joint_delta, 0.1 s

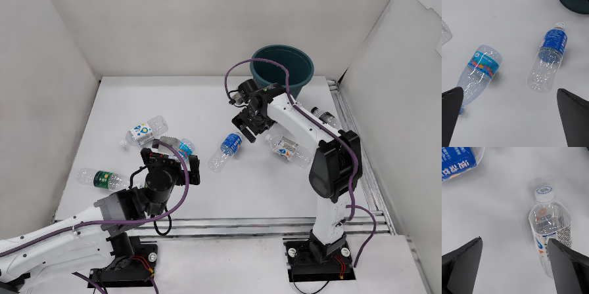R joints 28 114 101 -60 10 -13, 384 -140 135, 35 -1 -94, 60 -76 23, 66. L joints -62 49 37 -9 -45 -20, 233 116 226, 94 -24 -26, -22 -97 8, 94. Camera -108 11 854, 52 -2 -86, -2 -100 1

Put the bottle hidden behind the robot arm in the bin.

R478595611399510426499
